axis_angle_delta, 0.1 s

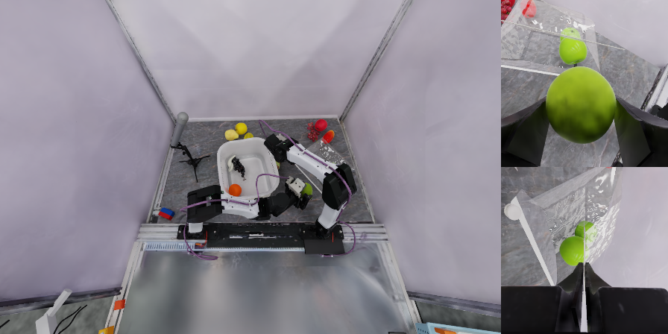R 334 -217 178, 55 -55 -63, 31 -56 77, 2. L 152 -207 172, 60 -80 -11, -78 -61 15, 67. Camera -165 11 957, 49 3 -87, 1 -100 -3

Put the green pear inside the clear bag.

right position: 0.0 0.0 0.0; rotation: 0.77 -0.48 -0.43 0.1; gripper: 0.0
left position: 3.4 -1.3 0.2; rotation: -0.18 -0.42 0.89 11.5; gripper: 2.6
